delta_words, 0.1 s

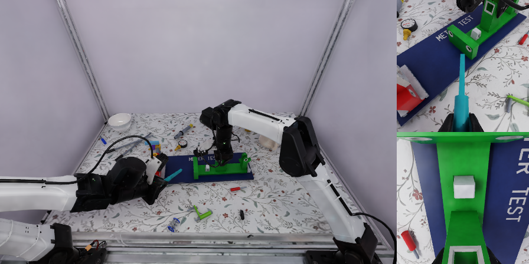R 84 588 516, 0 100 0, -6 0 100, 32. L -129 546 383, 52 62 59, 75 0 -66, 13. Camera 660, -1 64 77, 100 2 0

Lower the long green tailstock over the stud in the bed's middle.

R near 1 tipaway 0 close 32 L tipaway 0 close 13
